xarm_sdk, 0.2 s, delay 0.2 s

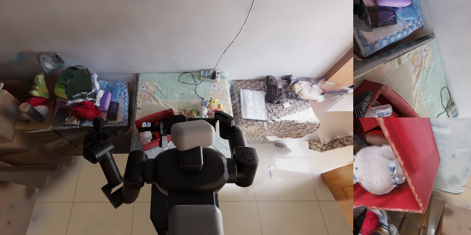R 365 279 99, 14 69 -71, -22 72 66, 92. L 374 448 222, 75 -29 -59, -38 -92 -3, 92. Camera -187 48 1382, 46 1 -89, 0 -100 -1
right.set_servo_cartesian([365.1, 279.1, 99.2, 137.2, 14.6, -176.4])
right.set_gripper_position(850)
left.set_servo_cartesian([374.0, 448.2, 222.0, -176.7, -54.0, -25.3])
left.set_gripper_position(850)

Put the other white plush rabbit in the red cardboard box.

right.set_servo_cartesian([363.4, 266.5, 111.0, 137.1, 13.9, -176.4])
right.set_gripper_position(846)
